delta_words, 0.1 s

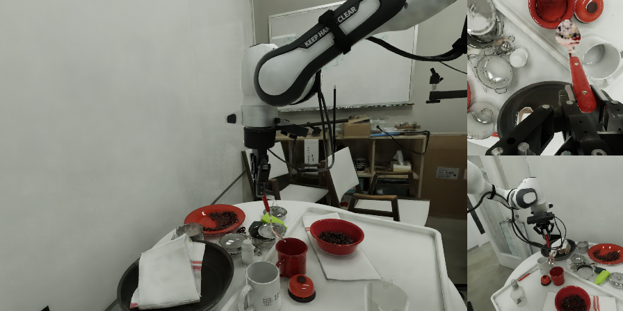R 45 247 600, -6 100 -1, 13 0 -99, 17. Camera 527, -2 24 97, 100 8 0

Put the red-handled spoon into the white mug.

R left 25 up 6 near 31 cw 1 tipright 1 close 17
